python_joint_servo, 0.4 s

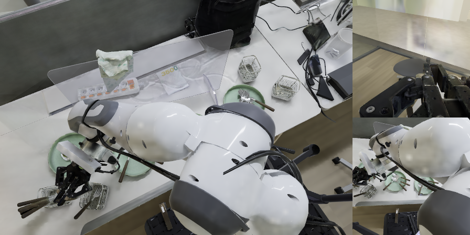R joints 16 18 16 -125 81 104 36, 326 483 299, -49 85 -21, 86 50 1, 14. Camera 138 173 1039, 34 -17 -92, -45 -89 0
arm.servo_j([0.284, 0.314, 0.271, -2.190, 1.412, 1.810, 0.628])
arm.gripper.move(0.014)

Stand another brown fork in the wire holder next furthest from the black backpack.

arm.servo_j([0.285, 0.321, 0.271, -2.181, 1.411, 1.810, 0.643])
arm.gripper.move(0.000)
